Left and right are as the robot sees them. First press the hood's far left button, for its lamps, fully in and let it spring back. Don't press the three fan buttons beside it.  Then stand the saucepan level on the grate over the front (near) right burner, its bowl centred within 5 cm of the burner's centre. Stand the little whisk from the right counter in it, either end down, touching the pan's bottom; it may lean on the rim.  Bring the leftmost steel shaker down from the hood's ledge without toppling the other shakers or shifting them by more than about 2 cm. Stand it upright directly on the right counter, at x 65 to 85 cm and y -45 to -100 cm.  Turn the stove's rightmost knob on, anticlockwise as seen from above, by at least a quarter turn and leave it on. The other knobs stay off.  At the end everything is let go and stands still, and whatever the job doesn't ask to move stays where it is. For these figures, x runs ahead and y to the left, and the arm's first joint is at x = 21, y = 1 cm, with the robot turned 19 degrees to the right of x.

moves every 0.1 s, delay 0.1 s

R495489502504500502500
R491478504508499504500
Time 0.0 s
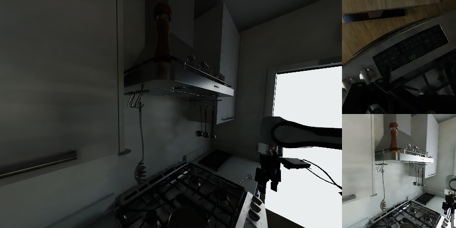C505 R612598362488598482407483467087e671535266

R483458508515498508489
R476441510520498511489
R472429510524497513484
R470424509526497514493
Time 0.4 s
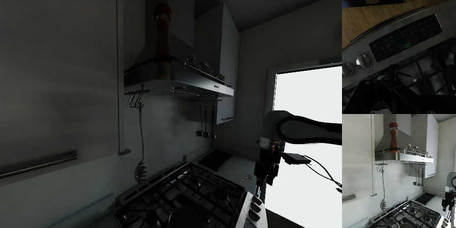C505 R608588365482598494409481462075e673537263

R470424510526497515487
R470425510526498515493
R470427511525498515487
R470427512525497514492
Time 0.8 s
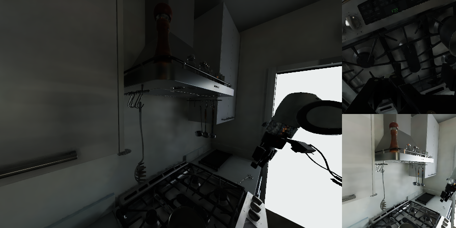C505 R599567368469593519413480455060e677542256

R470427512524497514487
R470427512524496514493
R470426512524496513487
R470426512525496513493
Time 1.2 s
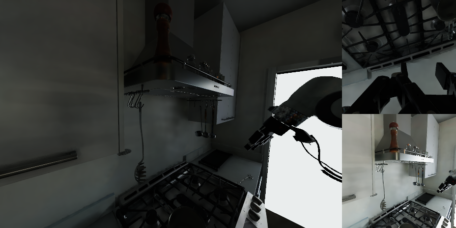C505 R591546372456580540417480448045e679544254

R470426512525496513487
R470426511525496513493
R470426511525496513487
R470426511525496513493
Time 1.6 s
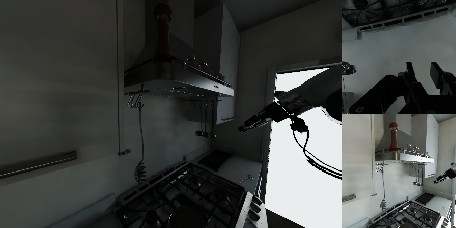C505 R583524375445561557421483441030e679545253

R469425512525496512487
R468425513525496512493
R468425514525495512487
R467425515524495512493
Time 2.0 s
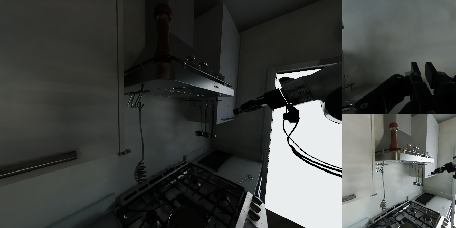C505 R574500378436533569425490435015e678543256

R468426515524496512487
R468427515523496512493
R473438513520497510492
R477450511516497508500
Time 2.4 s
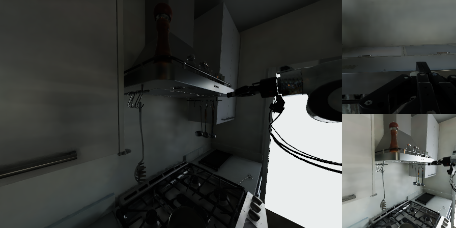C505 R567483380431512572428496431002e676539261

R484466508510498504500
R490478505506499502500
R495485502504499501500
R497488501503499501500
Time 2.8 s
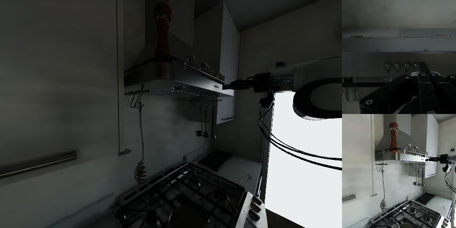C505 R563475383430502571429499430000e673535266

R497490500503499501500
R497492501
R498493501
R498496501
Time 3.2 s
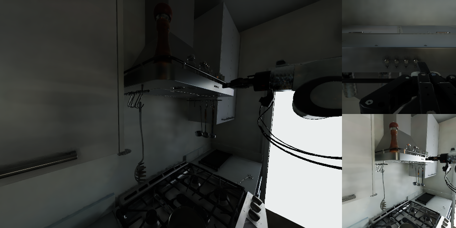C505 R563473383429501571429500429000e673535267

R498498501
hold
hold
hold
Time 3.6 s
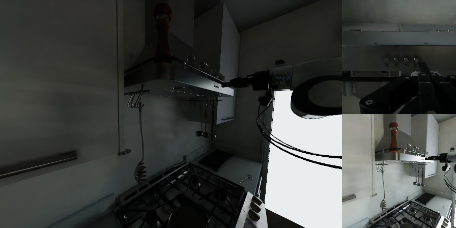C505 R562473383429500570430500429000e672534267

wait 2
R499500501
R497499503
R496499505
R494498507
R493498508
R493498507
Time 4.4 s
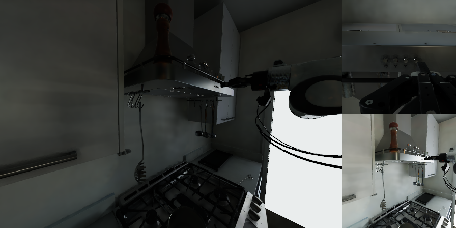C505 R561472384429500570430500429000e672534268

R493498508
R493497508
R494497508
R494497508
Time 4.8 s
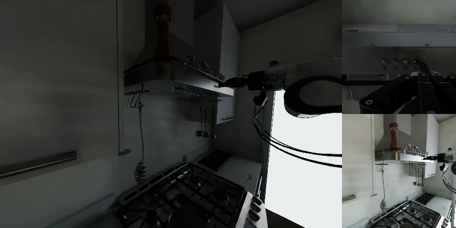C505 R559472386429500570430500429000e670533270

R493498508
R495498507
R495498507
R495498508
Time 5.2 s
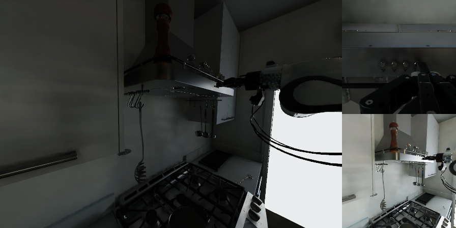C505 R557472387428500570430500428000e669532272

R496498507
R496499508
R495499508
R496499508
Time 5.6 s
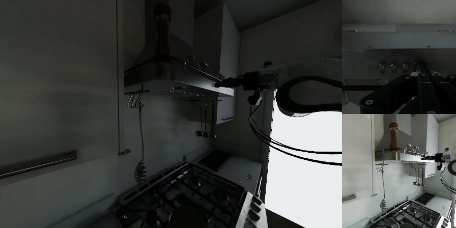C505 R556472389428500570430499428000e668531273

R495499509
R493499510
R493499511
R491499513
R500500500500500500500
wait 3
R508503492
R516505484499501499500
R520518478496501497500
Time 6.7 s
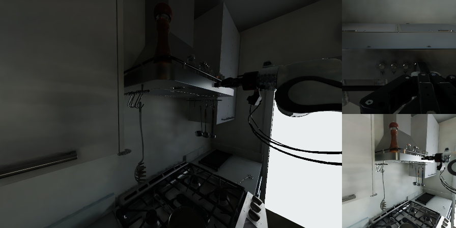C505 R556471388428499570430499428000e668531273

R522534473493502495500
R521542474491502494500
R515552480488502493514
R509557486486503492505
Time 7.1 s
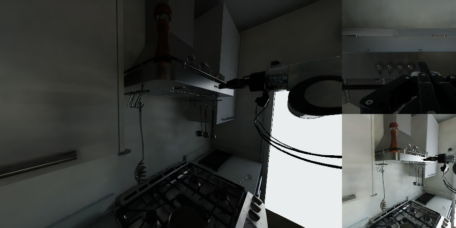C505 R559477381428505569431499428002e672534267

R505558492485503492500
R503559495485504491500
R502559496485504491500
R503556496486504492500
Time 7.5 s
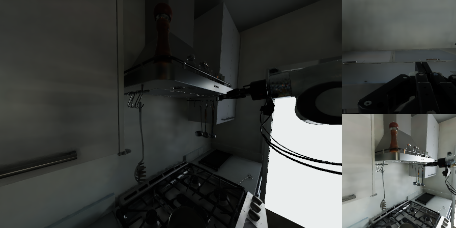C505 R558492379429520567431496428004e673537263

R503556496485504492506
R504557496485504492506
R504554496486504492500
R504555495486504492500
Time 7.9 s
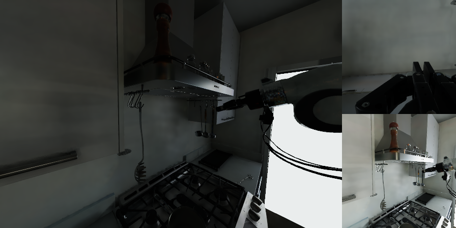C505 R556504378431532565430493429011e673537262

R504556495485504491500
R505553495486504492500
R504554495486504492505
R503555496485504491505
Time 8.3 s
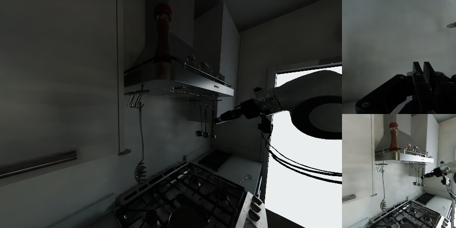C505 R554518377434545560429490430011e672537262

R503553496486504491500
R502553497486504491500
R502554498485505491500
R502552498486505492500
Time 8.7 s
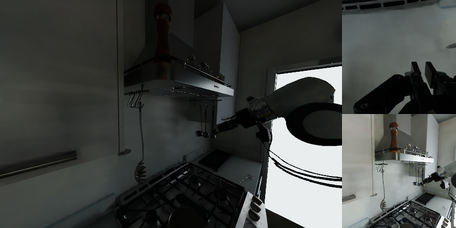C505 R552532375438557554428487431016e671537262

R502553498486505492506
R502554497485504491506
R503552497486504491505
R502552497486504491500
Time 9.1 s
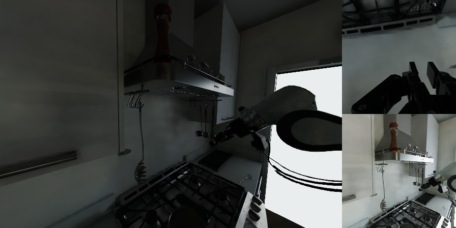C505 R550546374443568546427484434022e669535265

R502553497486504491500
R502551496486504491500
R502552496486505491505
R502552495485505491505
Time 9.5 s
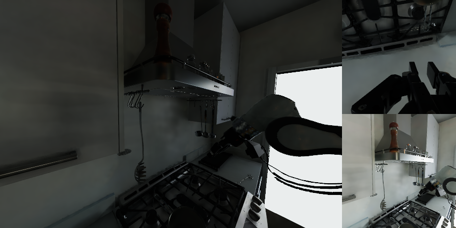C505 R548560373449577538425482436023e666533268

R502550495486504491500
R502551496486504490500
R502552496486504490500
R502550496486504491500
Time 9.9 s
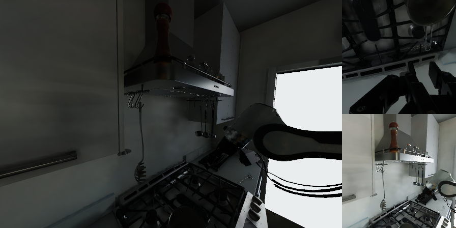C505 R546574372456585528424480438027e663530273

R502550495486504490506
R502550495485504490506
R502547495486504490505
R501547495486504490500
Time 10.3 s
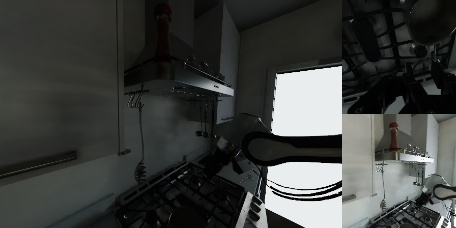C505 R544590370463592516422479442033e657528281

R500547495486504490500
R500544495486504490500
R499542496486504490505
R500537497487504491505
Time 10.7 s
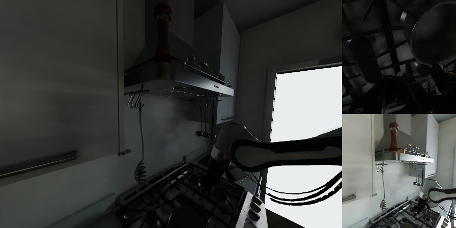C505 R542603369470595506420478444034e653526287

R501531498489504492500
R502526498490504492500
R503520497492504493500
R505512497494504494500
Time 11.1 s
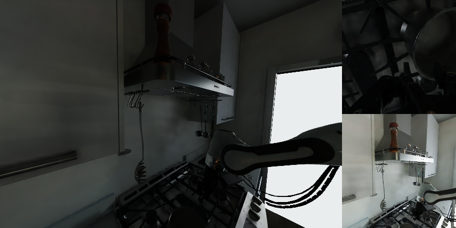C505 R540613368475597497419477447039e647526295

R506509498495503495500
R507508498495503495500
R508508498495503495500
R508509498495503495500
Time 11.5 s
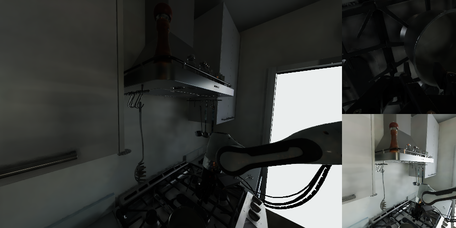C505 R539616368477597494418477448039e645526298

R507509498495503494500
R507509497495503494500
R507507498496504495500
R508504499497504496500
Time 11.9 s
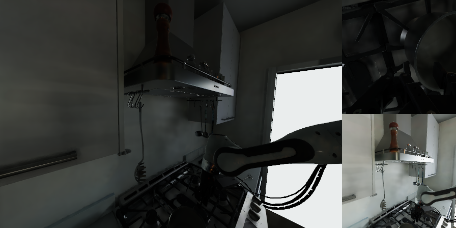C505 R539619368478597491418477448039e644526300

R509501499498503496500
R509499499499503496500
R509498499499503496500
R510499499499503496500
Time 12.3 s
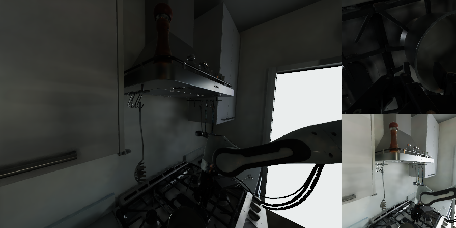C505 R539620368479597490417477449039e643526301

R509499499499503496500
R508499500500502497500
R506499501
R504499501
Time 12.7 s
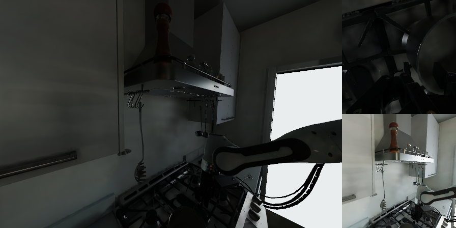C505 R540620367481597488415478451039e643526301

R503499500
R502499500
hold
hold
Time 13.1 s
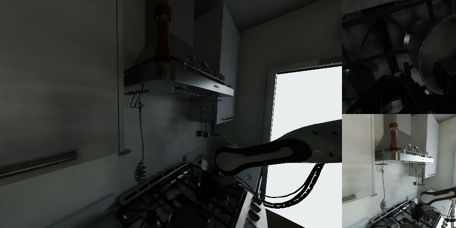C505 R541620368482598489415479451039e643526301

hold
hold
hold
hold
R501502499
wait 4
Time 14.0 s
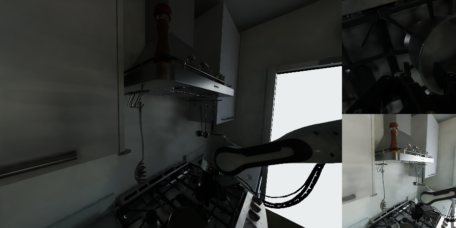C505 R541620367482598489415479451039e643526301

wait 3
R496509499
R493518498
R490526498
R487530499
R486532499
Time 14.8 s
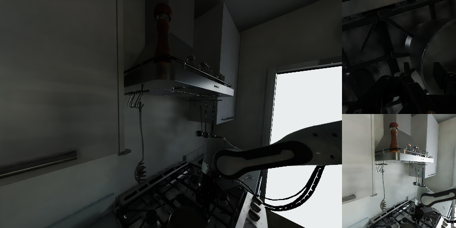C505 R541624366483598489415480451039e643526301

R486532500
R487531500
R487529500
R489521500
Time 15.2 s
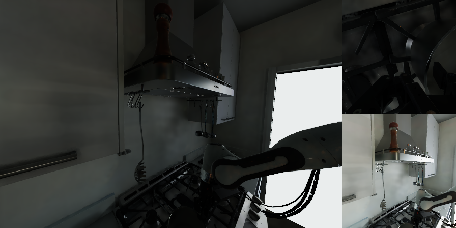C505 R539633365483598489415479451039e640526304

R490513501
R491507502
R492504502
R492503502501501501461
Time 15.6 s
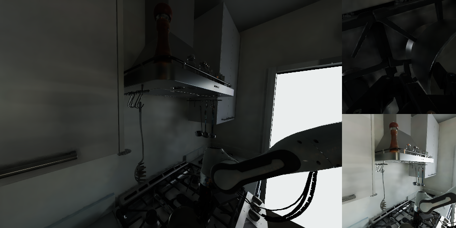C505 R539635365483598488415479451039e639527306

R492503502501501501461
R494503501500500501464
R496503501500500500474
R498502502500500500484
